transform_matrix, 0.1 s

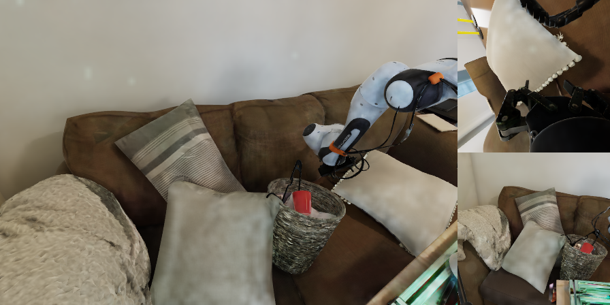R 537 -260 291, -33 -61 -72, 51 54 -68, 88. Camera 71 717 1019, 69 -44 -57, -51 -86 6
matrix: -0.799 0.505 -0.325 0.537 0.586 0.535 -0.609 -0.260 -0.133 -0.677 -0.724 0.291; gripper: 0.088

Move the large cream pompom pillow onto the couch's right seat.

matrix: -0.780 0.538 -0.318 0.550 0.614 0.566 -0.549 -0.223 -0.116 -0.624 -0.773 0.328
